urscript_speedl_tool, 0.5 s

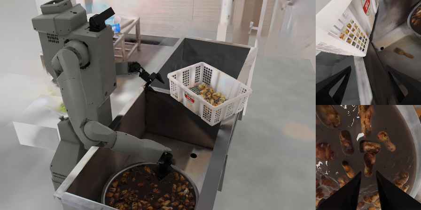R 20 1402 1280, -11 98 13, 76 -1 65, 36. L 9 1092 1810, 77 59 -25, -57 45 -68, 89. Camera 1149, 0 56 83, 100 0 0

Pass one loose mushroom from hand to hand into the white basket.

speedl(in_tool([0.000, 0.003, 0.027, 0.00, 0.13, 0.02]), a=5) # right
rq_move(152) # right
speedl(in_tool([0.000, 0.000, 0.000, 0.00, 0.00, 0.00]), a=5) # left
rq_move(3) # left
